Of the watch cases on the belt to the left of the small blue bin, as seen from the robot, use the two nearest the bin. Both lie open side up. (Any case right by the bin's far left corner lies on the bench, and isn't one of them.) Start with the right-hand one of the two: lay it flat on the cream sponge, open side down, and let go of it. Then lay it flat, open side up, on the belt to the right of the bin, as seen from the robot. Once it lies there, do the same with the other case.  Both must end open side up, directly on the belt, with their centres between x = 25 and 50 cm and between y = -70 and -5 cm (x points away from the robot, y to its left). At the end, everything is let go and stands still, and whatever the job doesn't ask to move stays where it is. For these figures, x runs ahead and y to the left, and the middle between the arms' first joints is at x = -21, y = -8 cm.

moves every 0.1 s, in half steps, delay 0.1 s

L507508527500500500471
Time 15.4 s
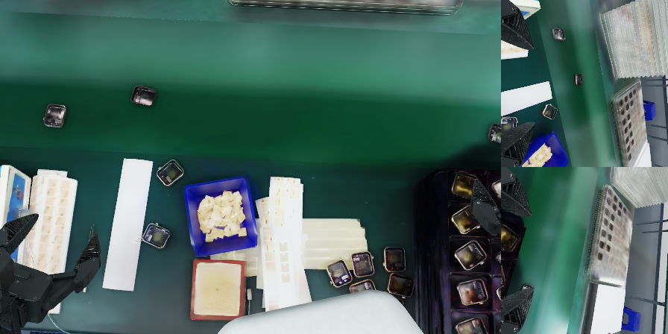C576 R597722304482556581597496524093e582717185 L430726284525556579595500470093e432691155

L512516553498500500471
L524524590494500501476e418568606
L533532615492498503489e415582651
L539534630491500505500
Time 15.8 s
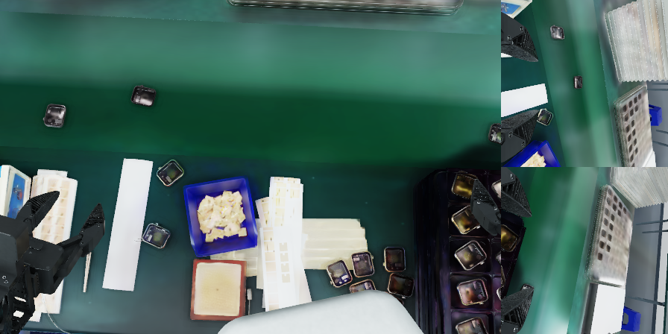C576 R597722304482556581597496524092e582717185 L432732299521561576596500474064e423701172

L544536636488500501500
L542538638488500501500
L542542636488500503500
L539552632488498503500
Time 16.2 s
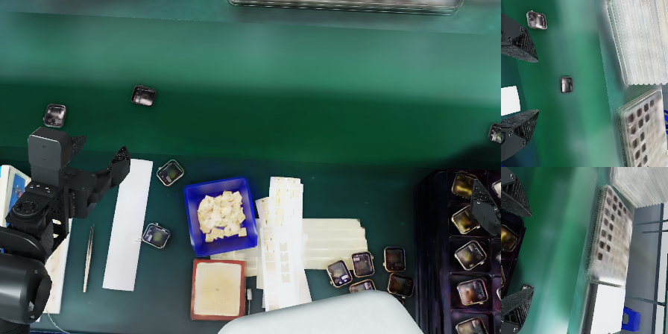C576 R597722304482556581597496524092e582717185 L439742325518569570597500476064e419713207

L539560628486498504500
L535572613486498504500e516486621
L532578601488498501500e514480603
L517578562490498501500
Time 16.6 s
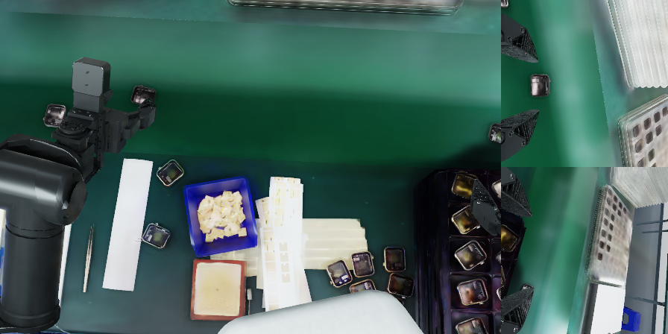C576 R597722304482556581597496524092e582717185 L446756348515575564598499478064e423713230

L510570535
L507542511
L504516502
hold
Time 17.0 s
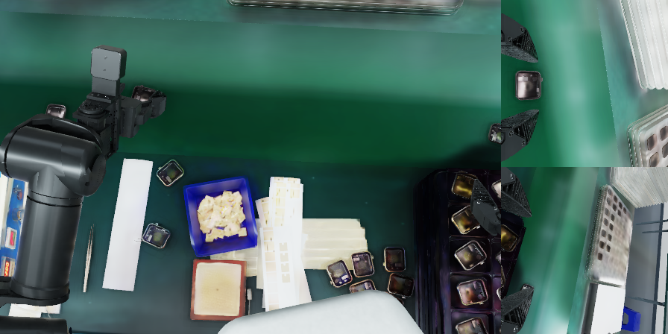C576 R597722304482556581597496524092e582717185 L447765353514577563598500479064e424712236

hold
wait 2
L500518498
L498534496
L497540490
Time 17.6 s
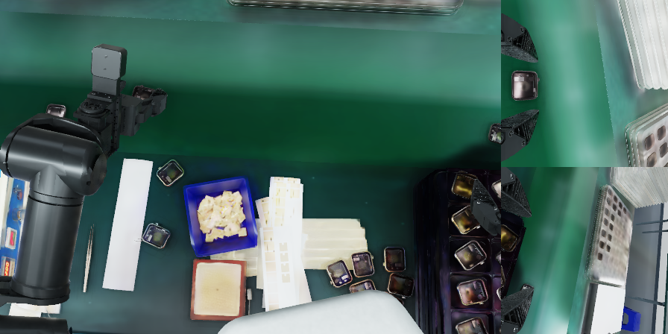C576 R597722304482556581597496524092e582717185 L447767353514576564598499479064e425712236

L497532492
L498522496
L498520496
L498514496498500502471
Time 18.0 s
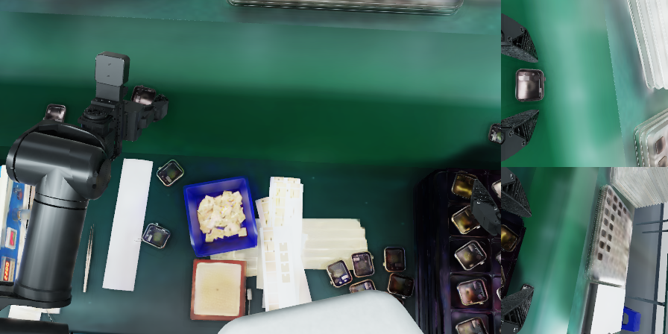C576 R597722304482556581597496524092e582717185 L447772353514576563598499479064e425712235

L498508496498500502471
L498502496500500500477
L498502498500500500491
L498502498500500500491
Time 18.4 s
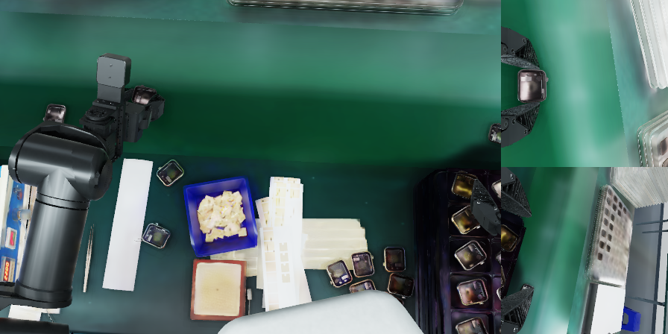C576 R597722304482556581597496524092e582717185 L447772353514576563598500478045e425712235

L498500498500500500491
hold
R484486500500500500463 L500472498
R468472500500500500463 L502442498
R440450503507490505468 L508398499497500478490
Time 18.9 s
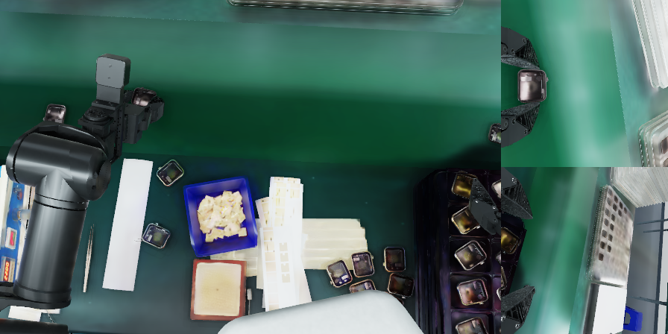C576 R594720304482556581597497524072e582717186 L447769351514578562598500478045e424712236

R422442503511482509484 L514372496495498456490
R405442501516470516500 L510364497493494442490
R393442500521462524500 L519374490492494434490
R399448498521462528500 L524384481490494431490e470478516
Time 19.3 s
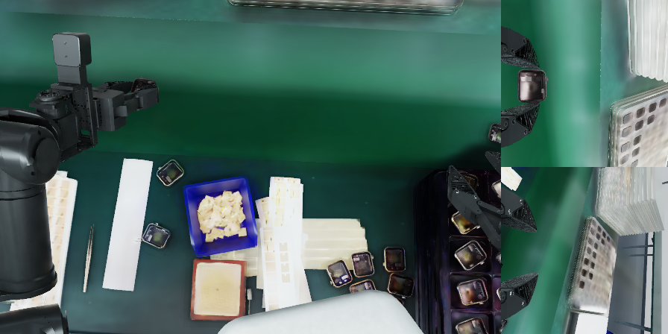C576 R574708304459544580590504544056e581718188 L453744347544570556589460480045e423709240

R399454498521460528500e475502497 L521396471488494433490
R397460498521460528500e489500495 L527400459486494429490
R399466496519462526500 L537398451485494423490e481502474
R391470496519460528500 L546406442483494421490e484512449
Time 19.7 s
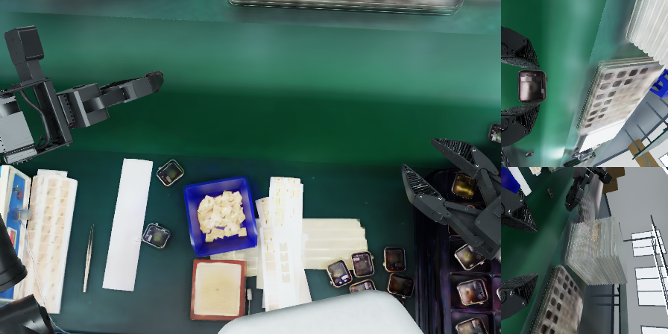C576 R552698303430520568571511570056e576719189 L461724340571547552562423485045e419708238

R387466497519458528500e504504520 L549420436481496422490
R387470497519458528500e517504526 L556438429480498428490
R387476497521458526500 L562452430482498432490e518532407
R383480497519456528500 L570452426484500433490e533534402
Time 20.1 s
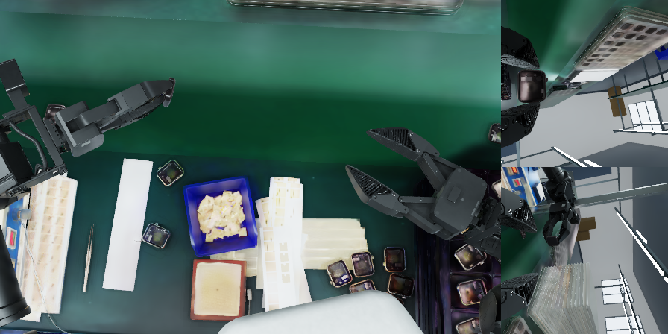C576 R529691302411495545545509589056e575720194 L472706328585508552512401496045e422713224

R381478500519456528500e504508568 L573458421484502433490
R389484501517464522500e509504563 L577456421486500435490
R397498500512470517500 L577456421487498439490e574520393
R418502501507482511500 L566462430491500461490e540502407
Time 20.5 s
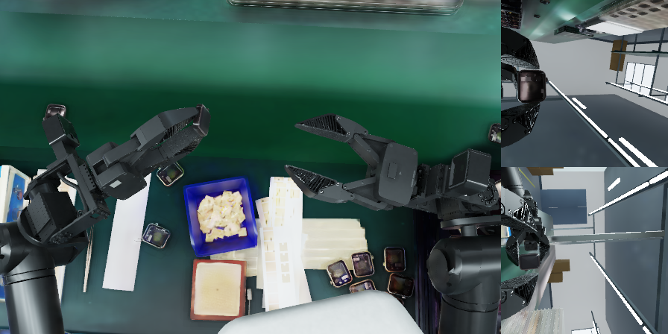C576 R507687302405475519519502598056e574721204 L486696312580473553466406505045e432718206

R436506505502492504500e509500525 L559476437494502483490
R468504502e523498511 L532484466499500494490
R488506497 L513494488e498496486
Le488496499
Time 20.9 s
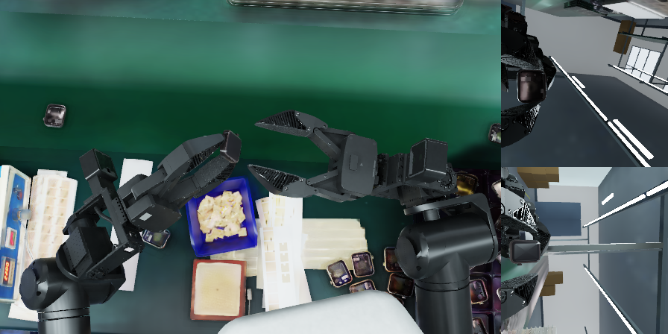C576 R499688302405474515515501599056e574721209 L493692305578469554459409507045e438719196

hold
hold
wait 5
R486506500
R470512499
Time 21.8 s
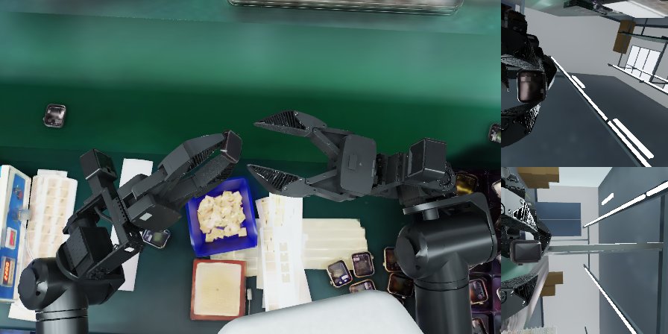C576 R498689302405474515516501599056e574721209 L493693305579469553459409507045e435718195

R468512500e519498506 Le464490498
R476510499e533496508 Le455486497
R484512498 L504504496
R484508498
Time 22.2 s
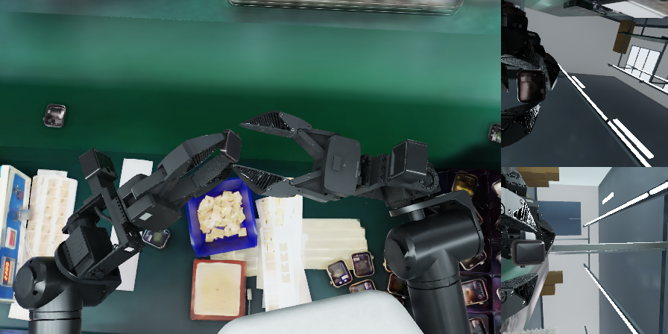C576 R492691302405474515516501599056e578720210 L494693305579469553460409507045e431717195

R492504501500500500470e531494510
R496500500500500500470e544492513 Le462486500
R498504498500498498477 Le462488500
R496502496500498500490 L504504496
